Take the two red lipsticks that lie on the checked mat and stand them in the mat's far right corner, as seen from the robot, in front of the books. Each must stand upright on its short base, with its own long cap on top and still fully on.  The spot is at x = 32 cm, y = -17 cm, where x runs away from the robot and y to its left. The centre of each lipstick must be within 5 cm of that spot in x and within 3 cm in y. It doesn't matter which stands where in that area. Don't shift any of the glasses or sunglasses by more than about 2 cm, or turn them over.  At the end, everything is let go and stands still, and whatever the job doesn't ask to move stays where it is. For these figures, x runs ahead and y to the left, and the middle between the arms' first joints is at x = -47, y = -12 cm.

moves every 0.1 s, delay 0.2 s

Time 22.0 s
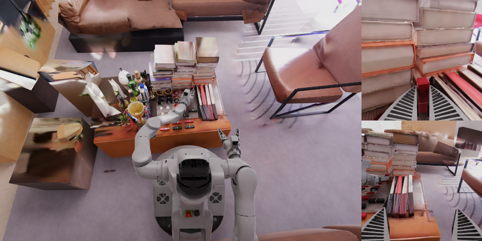C562 R583798394501536593600497500119e563749232 L524832506531534589595498468018e463746378

L500502500
L500505500500500501500
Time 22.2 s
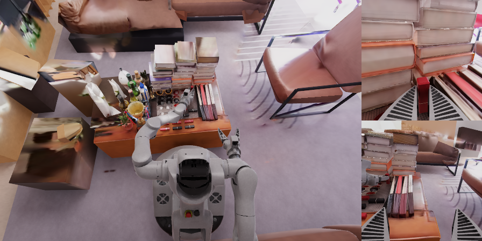C562 R583798394501536593600497500119e563749232 L524832506531534589595498468018e463746378

L500504500
L501504499
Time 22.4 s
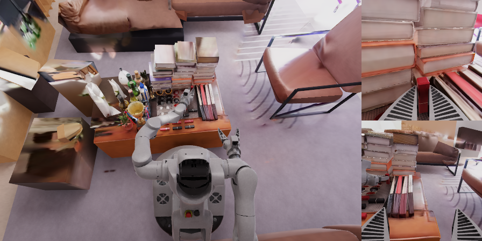C562 R583798394501536593600497500119e563749232 L524833506531534589595498468018e463747378

L500504499
L500504499
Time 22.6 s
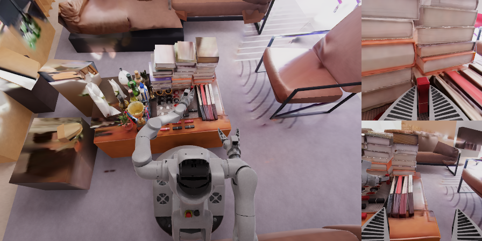C562 R583798394501536593600497500119e563749232 L524833506530535589595499468018e464747378

L500503500
L501503500
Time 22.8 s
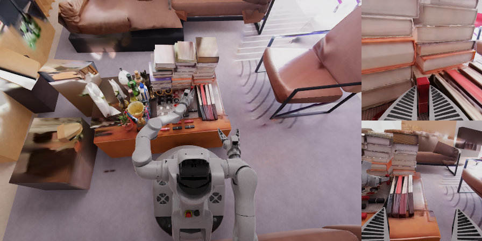C562 R583798394501536593600497500119e563749232 L524834506530535589595499468018e465748377

L500504500
L500505499
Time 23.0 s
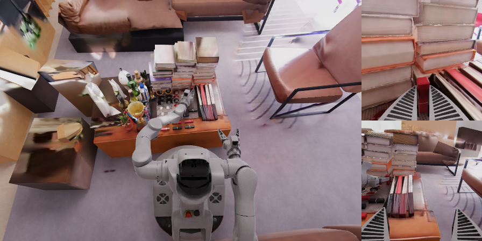C562 R583798394501536593600497500119e563749232 L524834506530535589595499468018e465748377

L500500500
hold
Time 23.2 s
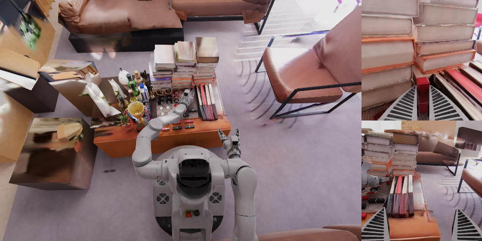C562 R583798394501536593600497500119e563749232 L524834506531534589595499468018e466748377

L499500500
L497500501
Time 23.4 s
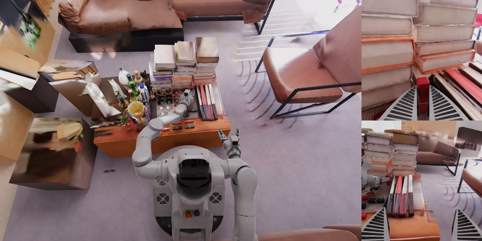C562 R583798394501536593600497500119e563749232 L525834506531534589595499468018e466749377

L497500501
L497500501
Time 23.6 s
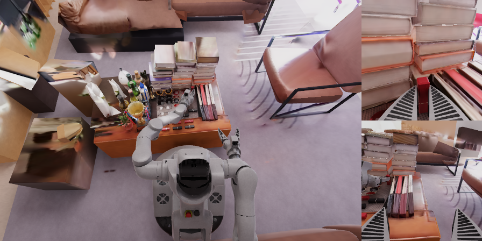C562 R583798394501536593600497500119e563749232 L525834506531535589595499468018e466748377

L497500501501500500518
L498500501501500500518
L500500500500500500512
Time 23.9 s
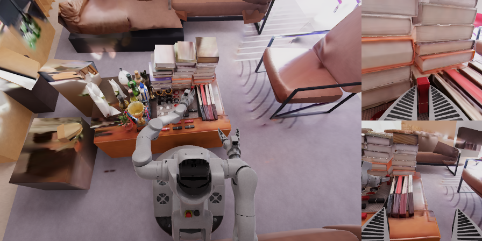C562 R583798394501536593600497500119e563749232 L524834506531535589595499468021e466748377

L503499499
L501499500
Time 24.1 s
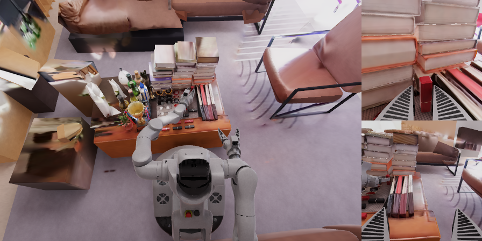C562 R583798394501536593600497500119e563749232 L524835506530535589595499468033e466749377

hold
hold
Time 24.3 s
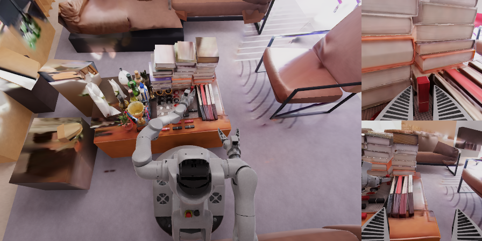C562 R583798394501536593600497500119e563749232 L524835506531535589595499468034e466748377

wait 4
L497496493499499499500
L494492485499498498500
L487485478494492491500
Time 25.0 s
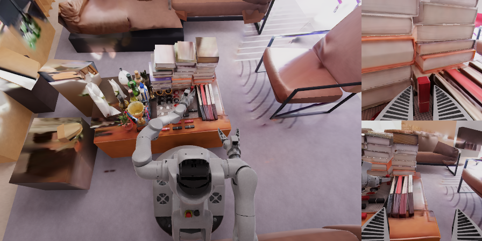C562 R583798394501536593600497500119e563749232 L524835505531535589595498468034e465748377

L484482473489487486500
L483483474485484481500
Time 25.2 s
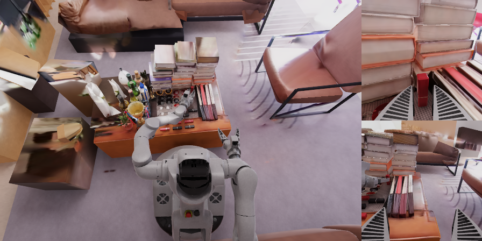C562 R583798394501536593600497500119e563749232 L523834501529536589596495471034e459745378

L483487476483482479500
L484491478483481478500e468500494
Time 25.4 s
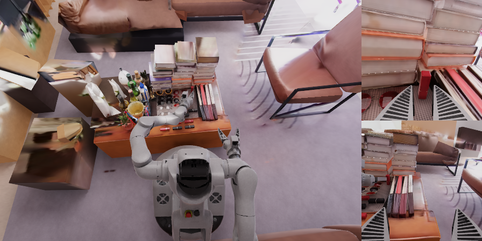C562 R583798394501536593600497500119e563749232 L520831495524541588597481482034e450742379

L486494479483481478500e473505492
L484503476481481479500
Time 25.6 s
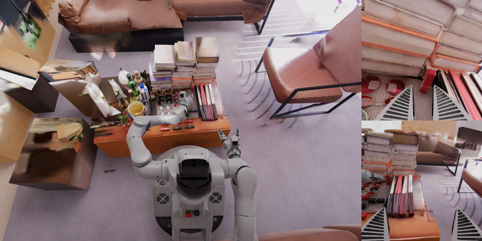C562 R583798394501536593600497500119e563749232 L517827491520548585593464499034e443740379

L486502476481481479500
L487500478482480479500
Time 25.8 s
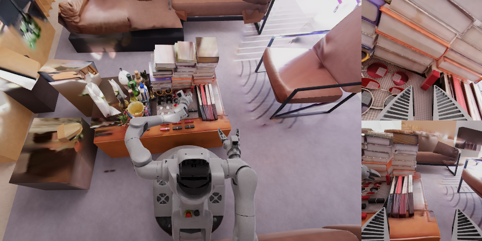C562 R583798394501536593600497500119e563749232 L515826487516556581585451517034e438740377

L486502478481480479500
L487503478481481479500
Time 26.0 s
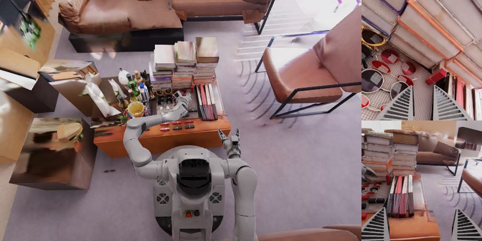C562 R583798394501536593600497500119e563749232 L512826483515564576573441535034e435740376

L486503478481481480500
L485506477480481481500
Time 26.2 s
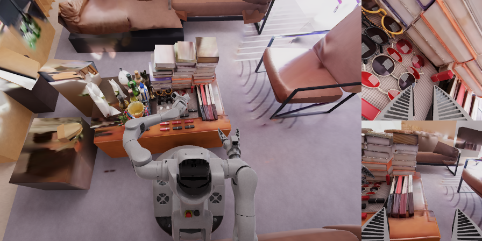C562 R583798394501536593600497500119e563749232 L510825478515571569557437553034e432741374

L486507477480481481500e487498494
L486510476478481482500e488499494
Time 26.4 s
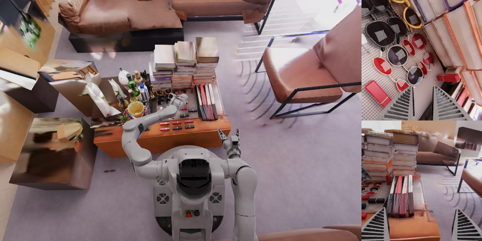C562 R583798394501536593600497500119e563749232 L508826474518577561539438568034e429742373

L484508480478481482500
L486515482479484486500
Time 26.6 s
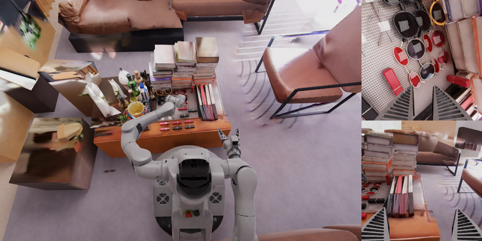C562 R583798394501536593600497500119e563749232 L506827469522583551520445581034e426742371

L488522481479487489500
L494518488483492493500
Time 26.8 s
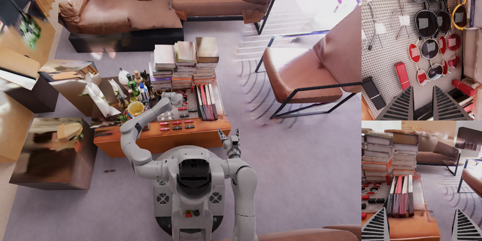C562 R583798394501536593600497500119e563749232 L503828465527587541503457590034e425742370

L498516494487497496500e514500508
L503507499494500498500e510500505
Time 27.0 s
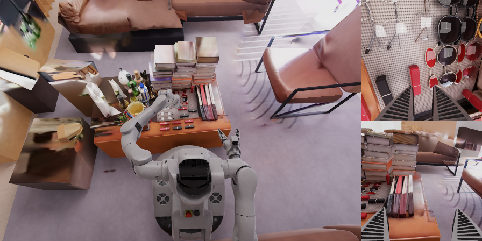C562 R583798394501536593600497500119e563749232 L500833461530590531493470595034e425742371

L504500500
L503498500
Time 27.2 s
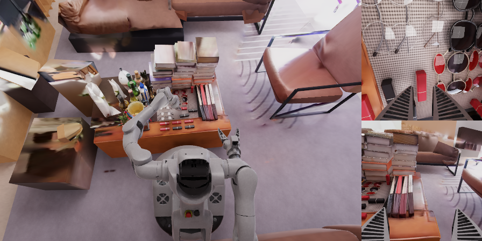C562 R583798394501536593600497500119e563749232 L500836460532592524490478597034e427742372

L502498500
L502499500
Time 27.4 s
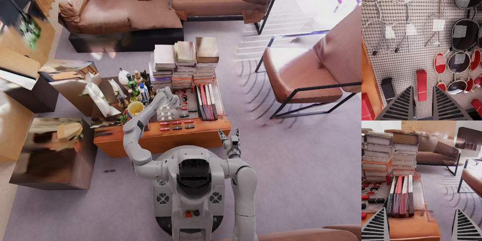C562 R583798394501536593600497500119e563749232 L500836460532592524490478597034e428743372

L502499500
L502499500
L502499500
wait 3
